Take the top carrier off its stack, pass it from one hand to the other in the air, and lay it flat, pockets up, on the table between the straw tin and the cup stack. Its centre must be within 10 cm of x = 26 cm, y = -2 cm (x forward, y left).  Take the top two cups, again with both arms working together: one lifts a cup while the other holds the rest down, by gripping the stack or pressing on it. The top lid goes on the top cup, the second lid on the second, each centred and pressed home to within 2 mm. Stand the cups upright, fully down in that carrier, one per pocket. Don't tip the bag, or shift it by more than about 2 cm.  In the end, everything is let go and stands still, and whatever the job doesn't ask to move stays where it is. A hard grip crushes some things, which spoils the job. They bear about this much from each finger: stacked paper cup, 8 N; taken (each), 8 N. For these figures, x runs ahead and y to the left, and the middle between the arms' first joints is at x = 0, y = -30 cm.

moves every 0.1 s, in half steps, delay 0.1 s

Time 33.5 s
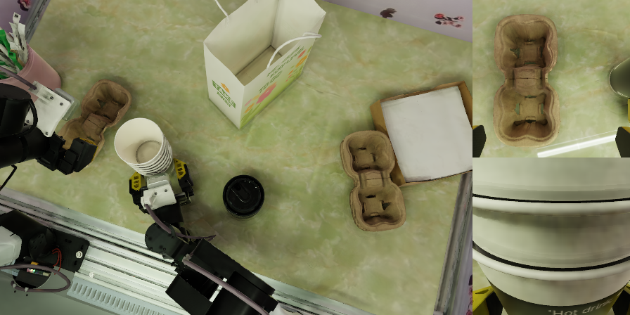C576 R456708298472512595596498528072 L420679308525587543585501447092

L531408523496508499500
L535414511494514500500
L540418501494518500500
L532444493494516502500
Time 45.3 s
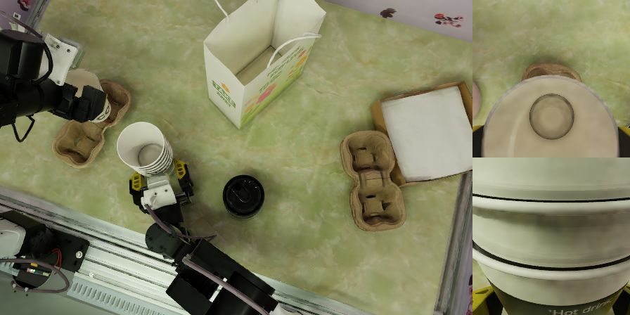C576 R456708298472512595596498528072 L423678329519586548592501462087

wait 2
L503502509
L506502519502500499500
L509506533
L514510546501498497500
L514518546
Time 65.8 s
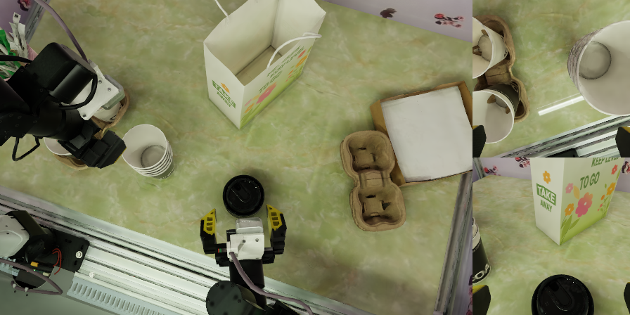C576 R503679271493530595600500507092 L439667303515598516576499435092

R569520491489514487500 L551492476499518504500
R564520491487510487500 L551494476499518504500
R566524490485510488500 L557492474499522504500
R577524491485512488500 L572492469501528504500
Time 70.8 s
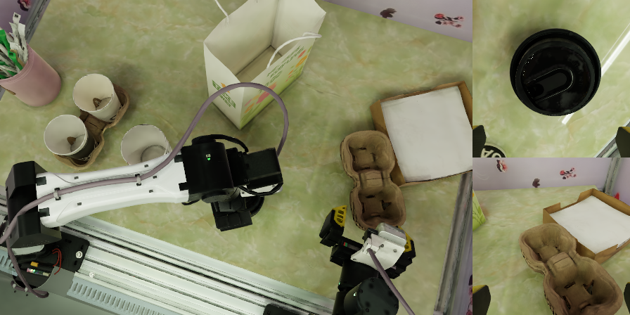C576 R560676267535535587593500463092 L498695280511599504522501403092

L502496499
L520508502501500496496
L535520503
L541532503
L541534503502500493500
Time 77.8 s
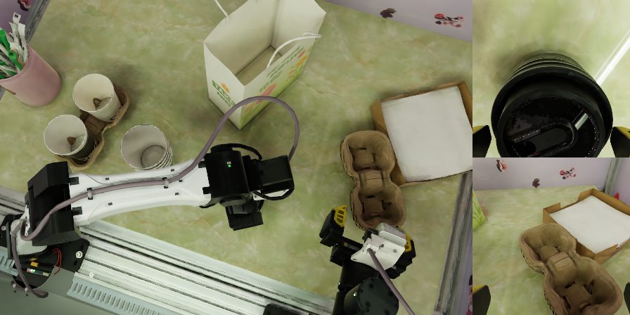C576 R560676267535535587593500463092 L504706280512599504522501402085

hold
L504498499
L504498499
L504498499
hold
L502498499499500498495
L502498499500500500495
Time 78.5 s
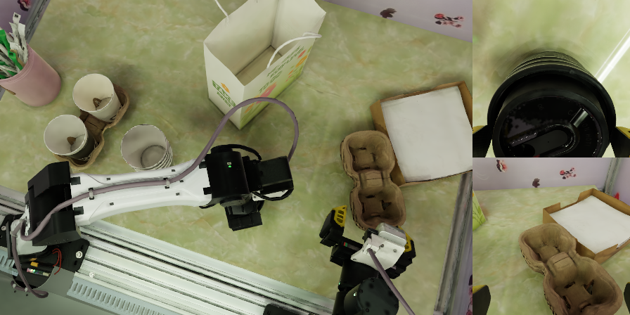C576 R560676267535535587593500463092 L503707280511599504522501402084

L500498500500500500495
L498498501500500500495
L499498503500500500495
L498498501500500500495
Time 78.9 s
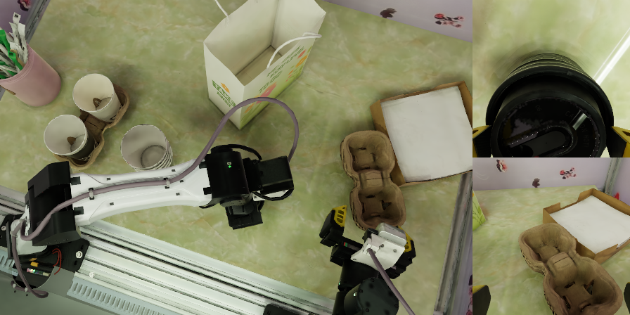C576 R560676267535535587593500463092 L504707280512599503522501402077

L497498499501502502495
L497498499501502502495
L498498501500500500495
L498498501500500500509
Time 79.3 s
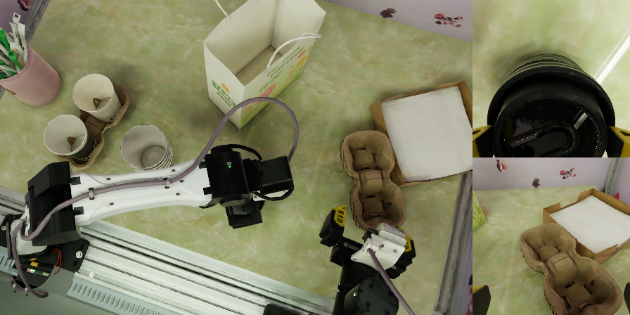C576 R560676267535535587593500463092 L504707280512599503522501402075

L489480499499500504500
L482462496499500509500
L481428500498500507500
L482400504499498503500
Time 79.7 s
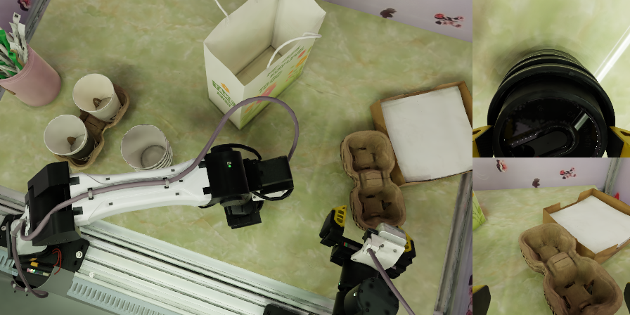C576 R560676267535535587593500463092 L503705280510599503522501402075

L467384515501494497500
L445378525502490495500
L424366537503484490500
L440378533504486488500
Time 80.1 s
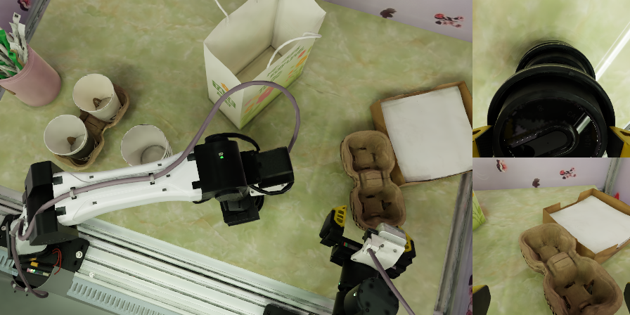C576 R560676267535535587593500463092 L500693281510599503523501403075

L440366533505486484500
L429376539505480484500
L412376551505474484500
L404392558506468485500
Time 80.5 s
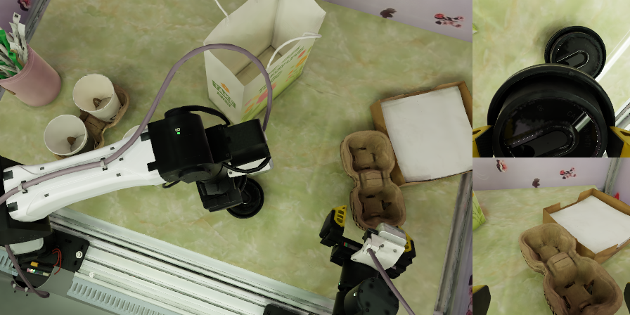C576 R560676267535535587593500463092 L492678287515599506530501405075

L400414553504468488500
L405444545502468493500
L407470542499468498500
L409480544500466500500
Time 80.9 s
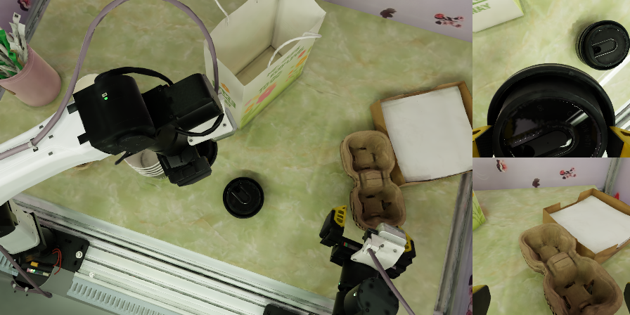C576 R560676267535535587593500463092 L480667296520597510542501409075

L407480544499466498500
L432476530502474495500
L431474528502474495500
L427476529502474495500
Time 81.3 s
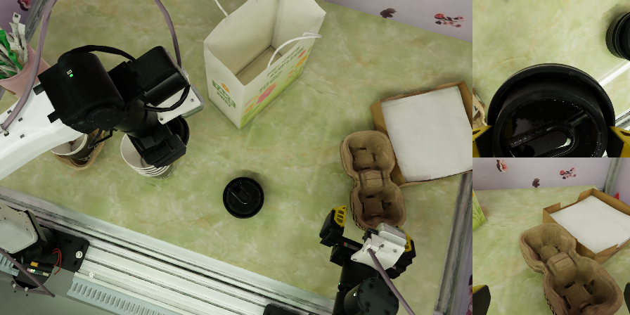C576 R560676267535535587593500463092 L466667303516598511556500417075

L414478538501470497500
L432478530503474497500
L433478527503476497500
L429480528503476497500
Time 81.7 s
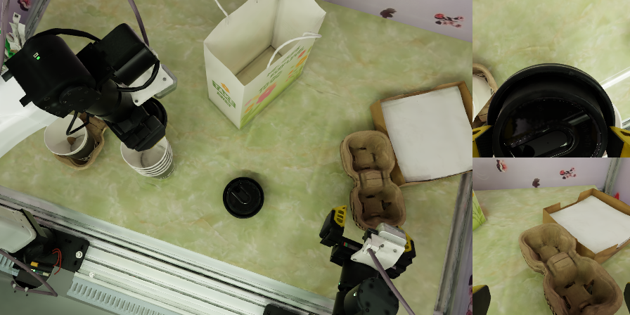C576 R560676267535535587593500463092 L456667310514598513566500425075

L414480538503470497500
L431478528503476497500
L436484524503478497500
L434490524503478497500
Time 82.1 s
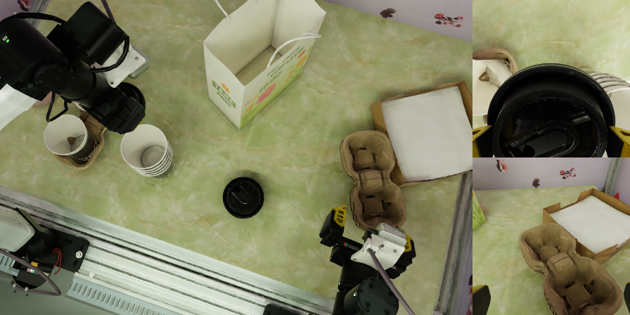C576 R560676267535535587593500463092 L446667316512598515577501436075

L419496534503474497500
L438490528505480496500
L447502524505482496500
L451516525505482496500
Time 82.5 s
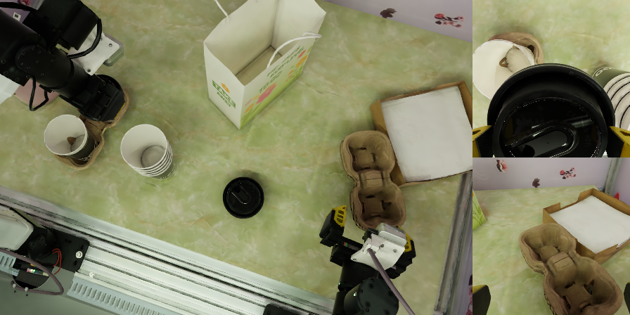C576 R560676267535535587593500463092 L435669321507599513584501446075

L445526529503478497500
L453514531507480496500
L470512525509486495500
L479514520509490495500
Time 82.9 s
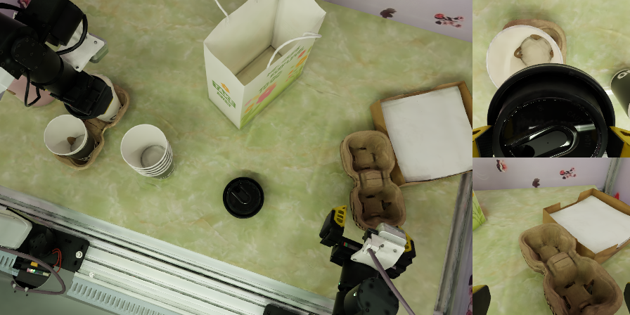C576 R560676267535535587593500463092 L426676324504599510589501455075

L480516515507492496500
L480510515507492496500
L484502516509492495500
L488500515509494495500
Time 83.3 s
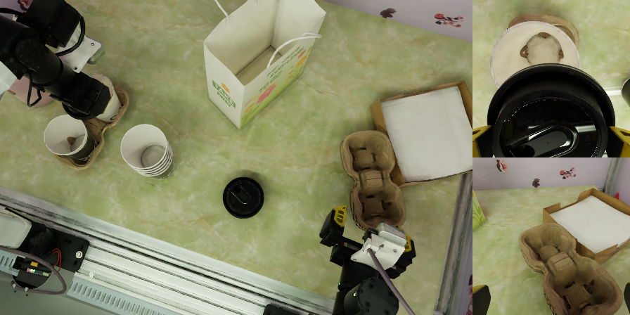C576 R560676267535535587593500463092 L423681326503600509591501459075

L489500512507494496500
L491500510507494496500
L489500510505494496500
L488502508505494496500
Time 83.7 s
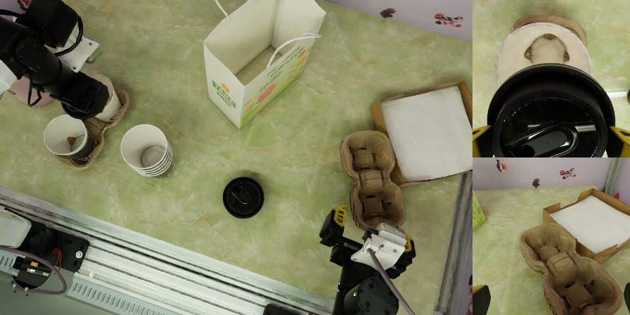C576 R560676267535535587593500463092 L422683327503600509592501461075

L491498510505494496500
L496496506505496496500
L498492505505498496500
L498490505505498496500
